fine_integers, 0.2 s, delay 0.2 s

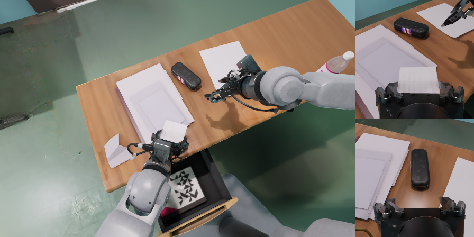R 529 -270 366, 59 3 -81, 5 -100 -1, 88. L 504 -47 334, 36 -60 -72, -85 -53 0, 84. Camera 358 78 1024, 24 -24 -94, -68 -73 1
52867,-27041,36583,-29679,-692,-9654,8780,50428,-4681,33378,22799,-12688,9258,8410

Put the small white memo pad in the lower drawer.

52865,-27027,36571,-29670,-691,-9653,8764,38763,-204,31254,21577,-14012,8876,4332
